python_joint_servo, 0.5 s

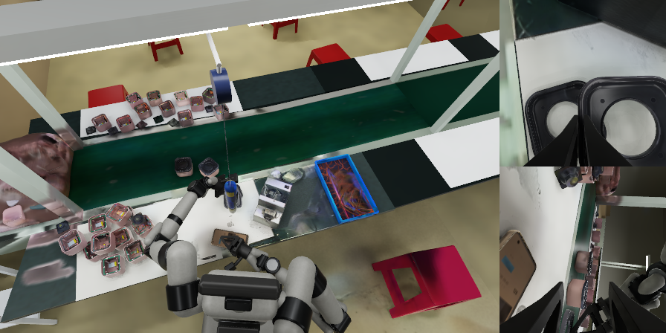R joints 21 47 -44 -130 -93 -12 2, 254 103 106, 43 89 -17, 5 17 98, 39. L joints -19 32 -26 -92 -9 22 -66, 509 100 67, 9 -62 -78, -98 -18 2, 5. Camera -82 -20 1304, 51 3 -86, 8 -100 2
right.servo_j([0.373, 0.823, -0.769, -2.274, -1.624, -0.216, 0.027])
right.gripper.move(0.039)
left.servo_j([-0.338, 0.555, -0.457, -1.612, -0.154, 0.380, -1.158])
left.gripper.move(0.005)

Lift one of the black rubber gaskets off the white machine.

right.servo_j([0.406, 0.823, -0.771, -2.304, -1.628, -0.167, -0.006])
right.gripper.move(0.040)
left.servo_j([-0.286, 0.649, -0.419, -1.680, -0.073, 0.345, -1.185])
left.gripper.move(0.000)
